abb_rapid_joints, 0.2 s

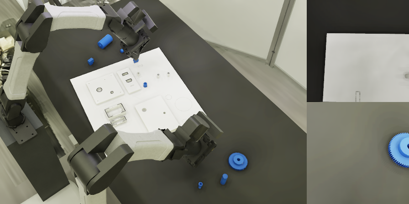R joints -2 96 52 -5 0 0, 389 -260 34, 64 -2 -76, -3 -100 0, 38. L joints -7 120 96 -35 2 4, 481 185 65, 50 -11 -86, -21 -98 0, 7. Camera -62 -598 1098, 37 45 -81, 78 -63 0
T_ROB_R: MoveAbsJ [-1.6,96.2,51.7,-5.4,0.3,0.1], vmax, fine, tool0;
T_ROB_R: g_MoveTo 37.9;
T_ROB_L: MoveAbsJ [-7.4,119.8,95.6,-35.3,2.5,4.4], vmax, fine, tool0;
T_ROB_L: g_MoveTo 6.9;

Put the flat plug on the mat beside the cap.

T_ROB_R: MoveAbsJ [-1.5,93.5,51.4,-5.9,0.3,0.2], vmax, fine, tool0;
T_ROB_R: g_MoveTo 38.0;
T_ROB_L: MoveAbsJ [-4.0,113.7,92.7,-36.1,1.5,2.7], vmax, fine, tool0;
T_ROB_L: g_MoveTo 0.0;
